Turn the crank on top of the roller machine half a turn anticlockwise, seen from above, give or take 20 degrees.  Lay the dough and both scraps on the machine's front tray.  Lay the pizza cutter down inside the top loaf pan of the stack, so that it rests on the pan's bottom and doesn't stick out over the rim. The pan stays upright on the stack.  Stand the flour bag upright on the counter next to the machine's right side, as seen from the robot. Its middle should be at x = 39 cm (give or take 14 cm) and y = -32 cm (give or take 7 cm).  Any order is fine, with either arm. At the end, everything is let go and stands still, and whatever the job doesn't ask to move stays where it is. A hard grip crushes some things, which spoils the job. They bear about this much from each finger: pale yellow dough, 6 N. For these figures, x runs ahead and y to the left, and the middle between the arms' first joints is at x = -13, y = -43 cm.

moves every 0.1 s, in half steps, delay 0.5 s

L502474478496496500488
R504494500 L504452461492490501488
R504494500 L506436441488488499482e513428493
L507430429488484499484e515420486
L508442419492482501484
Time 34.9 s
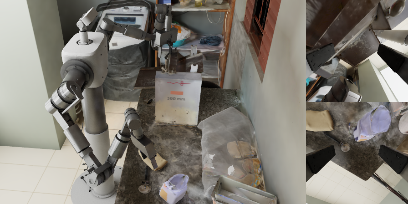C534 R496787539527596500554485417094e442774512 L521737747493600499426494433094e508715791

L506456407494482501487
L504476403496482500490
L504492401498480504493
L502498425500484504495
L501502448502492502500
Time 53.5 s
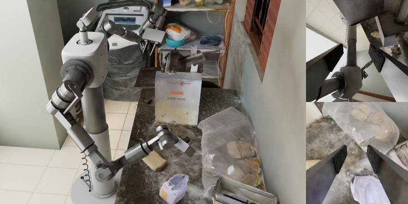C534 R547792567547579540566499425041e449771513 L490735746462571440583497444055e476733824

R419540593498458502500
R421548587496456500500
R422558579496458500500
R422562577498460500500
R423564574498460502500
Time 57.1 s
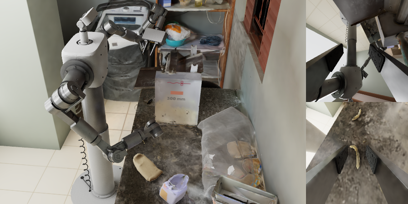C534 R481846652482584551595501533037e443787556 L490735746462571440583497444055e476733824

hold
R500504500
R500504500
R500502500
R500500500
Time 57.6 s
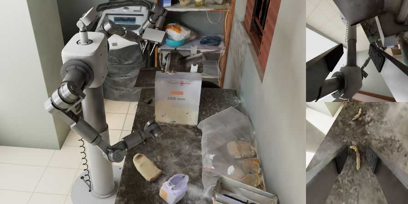C534 R481847653481584551595501533037e443787556 L490735746462571440583497444055e476733824

hold
R500500498
R500498498
hold
R500502500500500500473
R500502500500500500473
R500502498500500500491
R500500500500500500494
R500500500500500500494
R500500500500500500494
R501474490500500500505
R504446479
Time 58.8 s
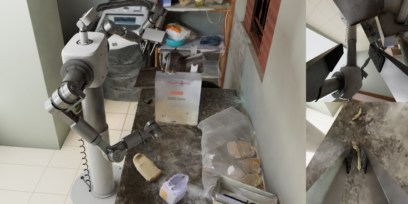C534 R481847653481584551594501533016e442787556 L490735746462571440583497444055e476733824

R503428486502504500500
R502418496504508500500
R493422533512514499500
R487426566518522498500
R482428574518526500500
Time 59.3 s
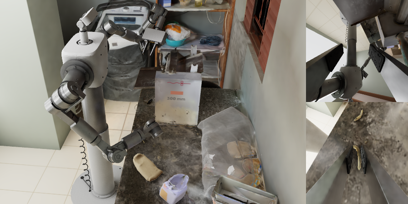C534 R480844651481584551594501533015e442787555 L490735746462571440583497444055e476733824

R484428576518526500500
R484426578520524500500
R482428578520524500500
R482428578520526498500
R482426578520526498500
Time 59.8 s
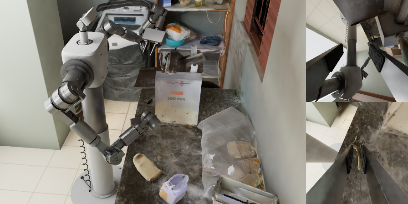C534 R480823659490579560598498519015e440787556 L490735746462571440583497444055e476733824

R482426578518524500500
R482426578518524500500
R482432580520522500500
R485436582520520500500
R491450585518512498500e483492544
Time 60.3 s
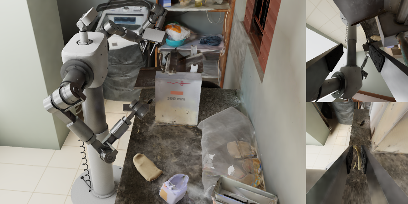C534 R475803680507567574600496493015e429791568 L490735746462571440583497444055e476733824

R493460589520506496500e501490532
R501476588520498496500
R505488588518494496500
R503494586516492496500
R505496586516488496500e553482510
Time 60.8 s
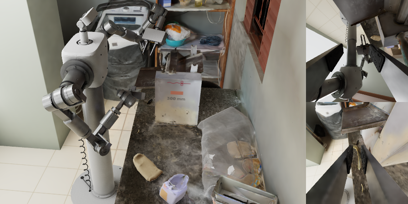C534 R472785702524552582596500472015e418791585 L490735746462571440583497444055e476733824

R508506572512492497500e557480506
R510514557508496497500
R506516542506496499500
R503522530
R501512514500500500514
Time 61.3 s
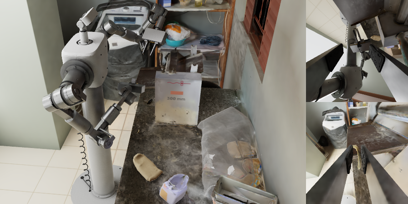C534 R472781726522537590597501475015e420788593 L490735746462571440583497444055e476733824

R502500504500500500507
hold
hold
hold
hold
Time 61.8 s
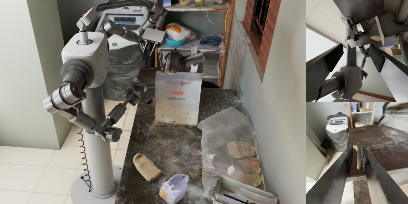C534 R474785738520532593598501479019e428784595 L490735746462571440583497444055e476733824

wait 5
R493480471
R488460441498502500500
R489476413486508503500
R493498392477514507500
R496518388471516507500e498514466
R496532388469516509500e512508465
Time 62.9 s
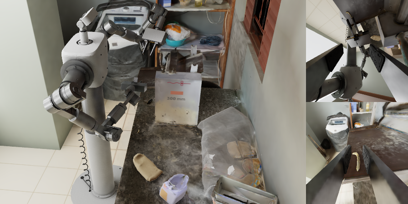C534 R473784737519531593598501480023e428785595 L490735746462571440583497444055e476733824

R497554392471512507500
R495572398475506507500
R496584402475502509504
R496592406475502509500
R496594408477502508505e501512432
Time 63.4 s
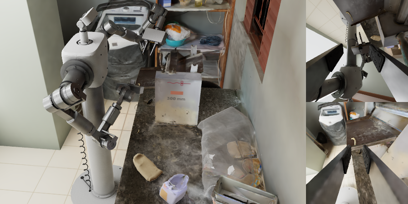C534 R470782712526549583595502470023e424789587 L490735746462571440583497444055e476733824

R494594408477502508500e501512432
R496594406477502508500
R496592408477502508500
R499592436481500508500
R502592466486500505500
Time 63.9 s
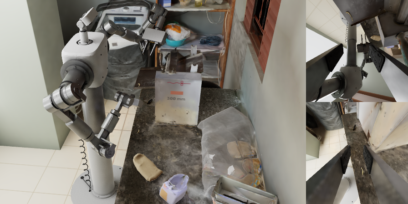C534 R470803685525569567594500465027e425792573 L490735746462571440583497444055e476733824

R506570497494502503500
R506550521
R504524516
R500504504
hold
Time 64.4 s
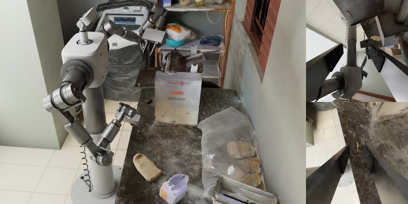C534 R469828664520583552593500464029e424794559 L490735746462571440583497444055e476733824

hold
R508512521
R518524540498498500500
R521526548
R521526550
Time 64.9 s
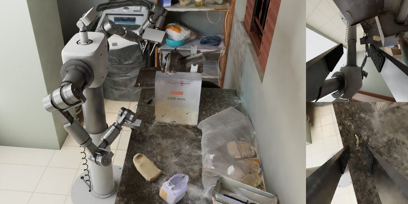C534 R470837666519584550593500463029e422795560 L490735746462571440583497444055e476733824

R516524535
R506524519e488500521
R503514510e487502513
R500502504
hold
hold
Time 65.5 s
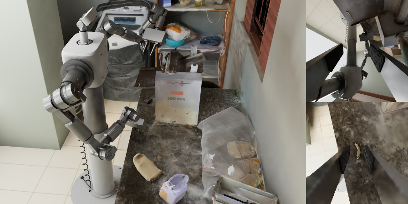C534 R473844676518585550593501464029e424794568 L490735746462571440583497444055e476733824

R498502498
R500504498
R500504500
R500502500
R500504500
R500504500
R500504500
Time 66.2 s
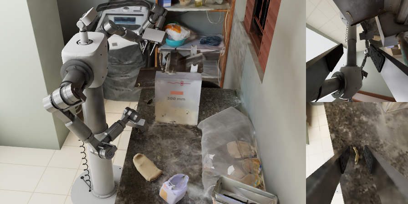C534 R475846678519585550593500464029e424793570 L490735746462571440583497444055e476733824

Re488504501
R500502500e488504501
R498504500
R500500500
R500500500
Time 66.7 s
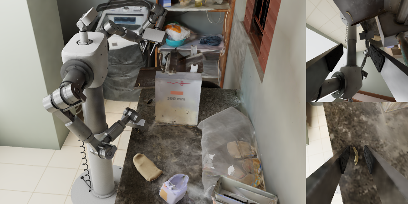C534 R476847678519584550593500464029e423793570 L490735746462571440583497444055e476733824

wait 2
R500502500500500500478
R500502500500500500478
R500502498500500500494
R500502500
hold
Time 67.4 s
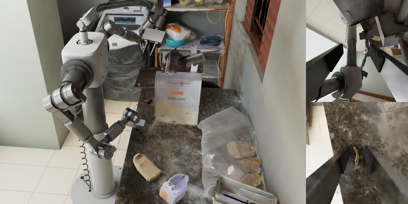C534 R475847678519584550593500464029e422794571 L490735746462571440583497444055e476733824

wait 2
R497472488
R494444479
R494426485504500498500
R495418490506500497500
R496410519514500497500
R501404544519500492500
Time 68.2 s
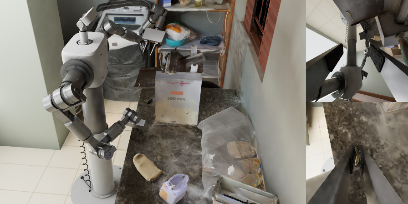C534 R475846678519584550593500464009e422794571 L490735746462571440583497444055e476733824

R501404552521498492500
R500404554523498492500
R502404554523500492500
R502404556523500492500
R500404558525498491500e518490520
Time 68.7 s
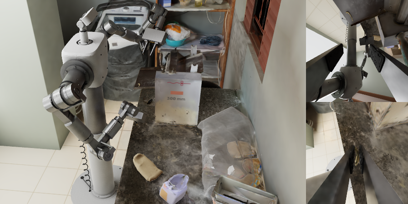C534 R473826678521580556593500464009e423793570 L490735746462571440583497444055e476733824

R500406556523498492500e522488520
R505420564523496492500
R502432578525494491500
R505460584521492494500
R505478590521488494500e530484517
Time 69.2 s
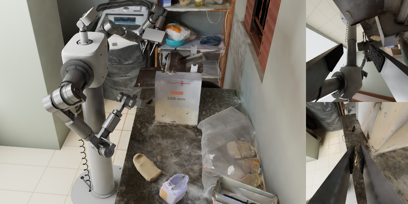C534 R474800693527564572594500465009e424792577 L490735746462571440583497444055e476733824

R505490590520488496500e537482512
R505498588517488494500
R506508574514490497500
R506516560510494499500
R507516544506498499500
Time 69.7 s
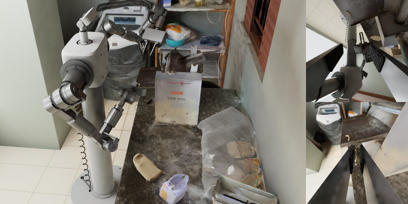C534 R475782713526544586596501470009e428788584 L490735746462571440583497444055e476733824

R505522532
R502510516500500500507
R498500504500500500507
hold
hold
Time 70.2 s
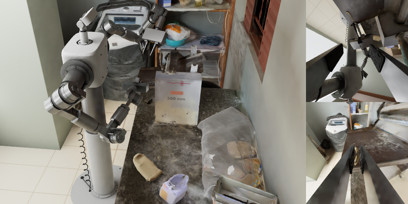C534 R477783733520532593598500479009e436784589 L490735746462571440583497444055e476733824

hold
hold
hold
hold
hold
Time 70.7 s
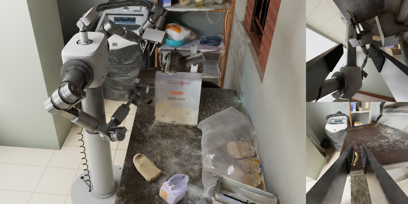C534 R477786736520532593598501479015e435783590 L490735746462571440583497444055e476733824

hold
R495482470
R490462443
R493478414486508503500
R493498394475514507500
R500508387471516507500
R508512385469518509500
R520510381471514509507
R532506380475510511507e556484460
R542506381477510512508e567478453
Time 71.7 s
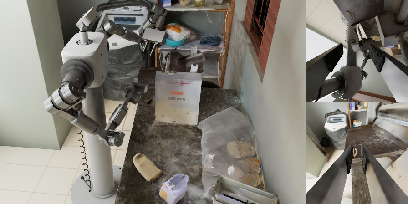C534 R475780722522538590597501476015e434786585 L490735746462571440583497444055e476733824

R546504381477510510507
R545504379477508510508
R543504379477508512506
R543504379479510512507
R544502381483508512506
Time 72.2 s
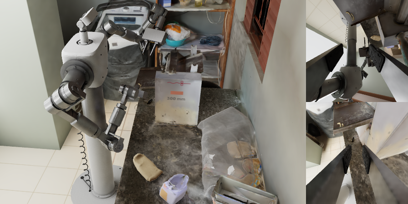C534 R479783690528563573593503463024e439785577 L490735746462571440583497444055e476733824

R540504379487508513505
R540504379489508513500
R538506379493506513500
R537506377497508514500
R535506378500508516500
